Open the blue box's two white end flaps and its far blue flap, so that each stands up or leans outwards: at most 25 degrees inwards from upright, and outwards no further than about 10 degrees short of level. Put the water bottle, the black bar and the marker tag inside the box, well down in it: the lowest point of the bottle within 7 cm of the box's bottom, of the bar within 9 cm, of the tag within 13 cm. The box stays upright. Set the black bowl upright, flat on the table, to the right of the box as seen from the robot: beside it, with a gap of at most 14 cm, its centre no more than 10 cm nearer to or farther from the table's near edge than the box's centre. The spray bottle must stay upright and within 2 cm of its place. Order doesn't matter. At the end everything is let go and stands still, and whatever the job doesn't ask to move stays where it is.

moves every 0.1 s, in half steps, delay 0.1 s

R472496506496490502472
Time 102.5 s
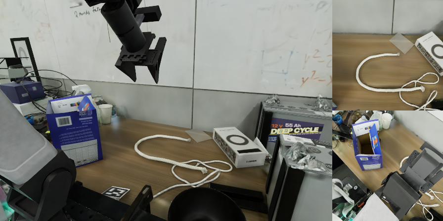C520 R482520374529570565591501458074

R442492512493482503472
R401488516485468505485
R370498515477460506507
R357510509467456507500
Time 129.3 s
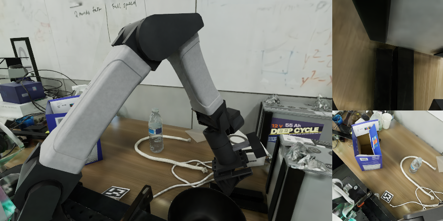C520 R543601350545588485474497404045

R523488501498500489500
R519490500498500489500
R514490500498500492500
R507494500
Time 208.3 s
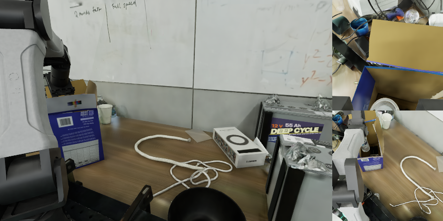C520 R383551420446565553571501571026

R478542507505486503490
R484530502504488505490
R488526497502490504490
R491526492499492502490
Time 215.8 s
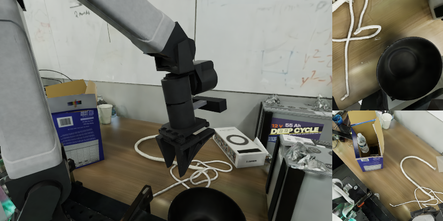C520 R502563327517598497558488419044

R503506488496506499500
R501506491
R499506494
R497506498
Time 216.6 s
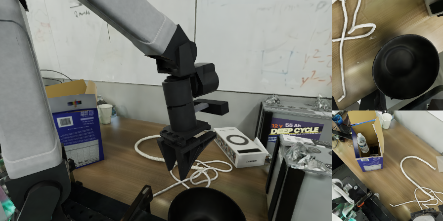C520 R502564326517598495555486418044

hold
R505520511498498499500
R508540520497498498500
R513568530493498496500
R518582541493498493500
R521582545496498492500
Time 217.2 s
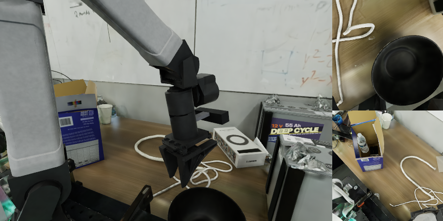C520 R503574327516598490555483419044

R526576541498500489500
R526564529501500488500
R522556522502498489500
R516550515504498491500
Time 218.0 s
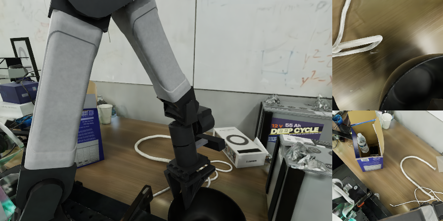C520 R506592330519597488554479419044

R506500509
R503500507501496498460
R501498506501498498460
R499498504500498500472
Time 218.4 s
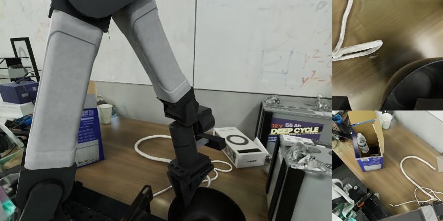C520 R507592331520597489554479418018

R501498503500498500493
R498500503
R498500503
R498500503
R498500503
R498500503
R498500503
R498500503
R498500503
R498500503
R498500503
hold
R504476512
R510454521
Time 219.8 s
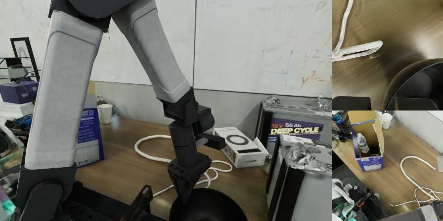C520 R507592331521597488554478419004

R515430539
R521410555
R515404582502508497497
R506402593499514497497
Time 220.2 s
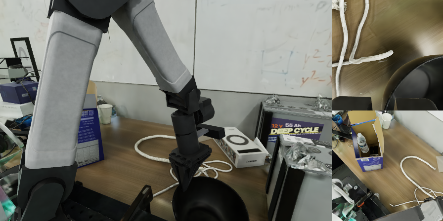C520 R509584341520598491557481420003

R479416601497520498497
R457438598492524502497
R425466580487528506497
R408482566484530506497
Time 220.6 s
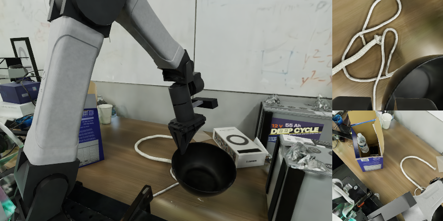C520 R506573364522597496554484417003

R398490553483532503497
R394494548486532500497
R397498547488532497497
R399500548489532495497
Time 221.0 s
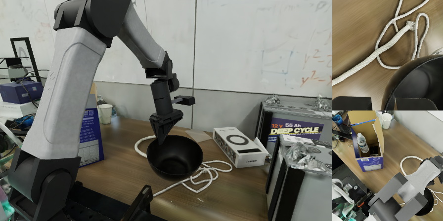C520 R486574376517598491548483414003

R401502552490532493497
R403504553491530492497
R415516542493528493497
R426526528492526494497
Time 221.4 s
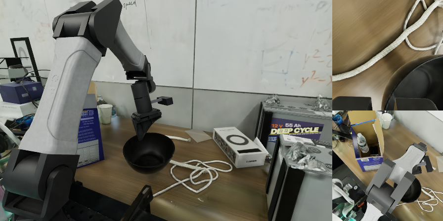C520 R467577388517598489541482411003

R453536510492522494497
R468540501491518496497
R481536500493514496497
R487534501498512496497
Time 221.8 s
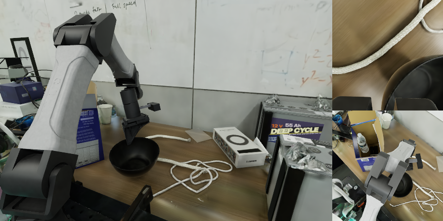C520 R459585389517597484535478409003

R491536503501508496497
R490538501499508497497
R494532494497506498497
R498520492495506497497
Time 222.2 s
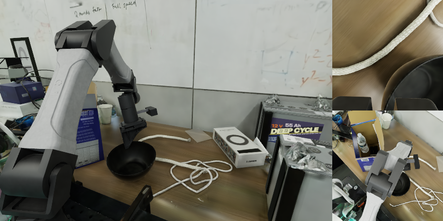C520 R457589391518597485534480408003

R504510491495506497497
R504508491497506498497
R504508491497506498497
R504508491495506497497
R504508491495504497497
R504508491
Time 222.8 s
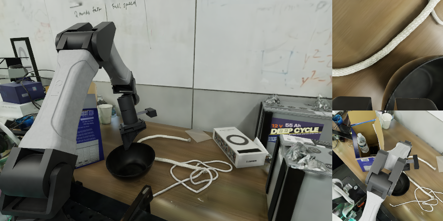C520 R457590391518597485533480408003

R502508489
R501506491
R501506491
R503504492
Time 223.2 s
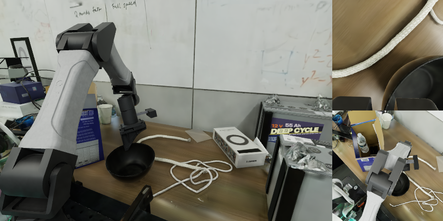C520 R457591390519597484531479408004

R502500494
hold
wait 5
R502498501502500501534
R502498501502500501534
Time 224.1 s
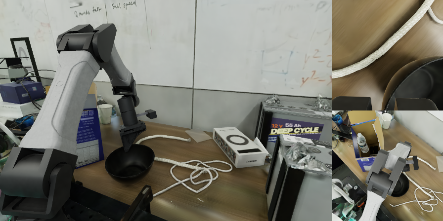C520 R457591389519597482531477408009

R501498503502500501528
R501494510504500501506
R501494510
R501494510
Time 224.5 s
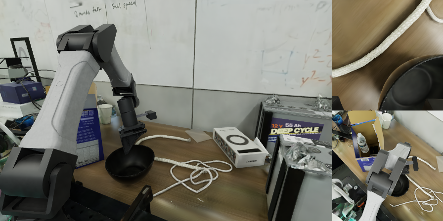C520 R457592388519596481531476408037

R502494511
R501494510
R504470512
R508446513
R518412505
R526382498507496500500
R543372468512490496500
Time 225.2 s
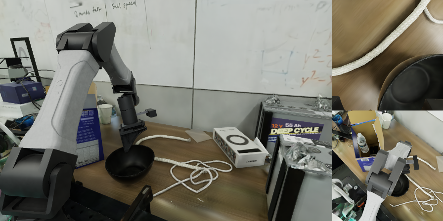C520 R457586388519597482532476408037

R559378440516486494500
R568396411514482493500
R574418403513480492500
R574428410515478491500
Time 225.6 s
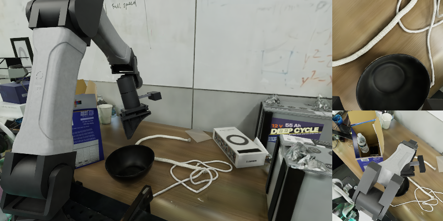C520 R464569378520597489536482408037

R573428419521476490500
R568432430521476490500
R562436438519476489500
R542460465513482492500
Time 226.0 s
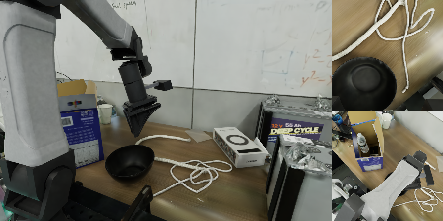C520 R475557362524597500543489410037

R522484485508486496500
R508498498504490498500
R504502501503494499500
hold
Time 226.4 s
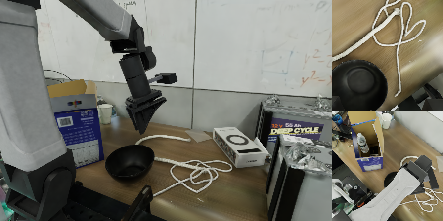C520 R477555360525597503547490412037

R503498502
hold
hold
hold
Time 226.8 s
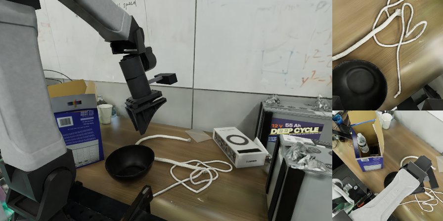C520 R478555360526597503548490413037

R499496502
hold
hold
hold
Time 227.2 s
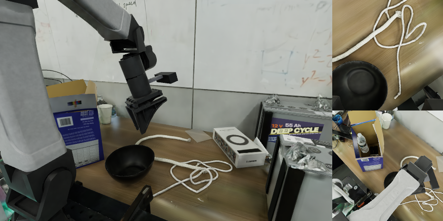C520 R478555360526596505548491413037

hold
hold
hold
hold
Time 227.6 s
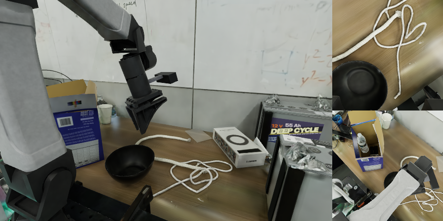C520 R478555360526596505548491413037

hold
hold
hold
hold
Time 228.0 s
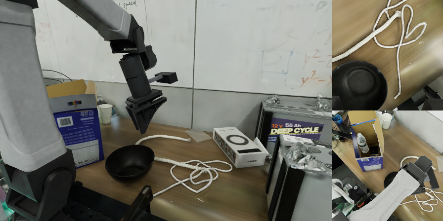C520 R478555360526596505548491413037

hold
hold
hold
hold
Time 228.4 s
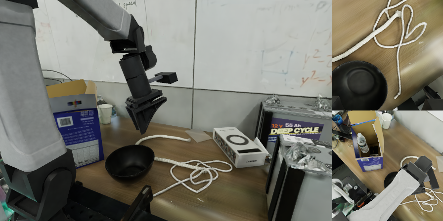C520 R478555360526596505548491413037

done
